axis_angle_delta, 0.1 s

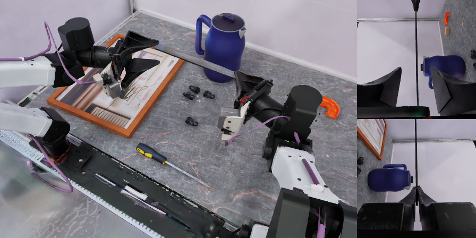R 292 -106 259, 30 96 0, 3 -1 100, 4. L 262 114 262, 34 -94 0, -1 0 -100, 57. Camera -205 -227 716, 54 31 -78, 50 -87 0

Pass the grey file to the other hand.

right position: -0.1 0.0 0.2; rotation: 0.06 -0.96 0.27 0.7; gripper: 0.0
left gripper: 5.8
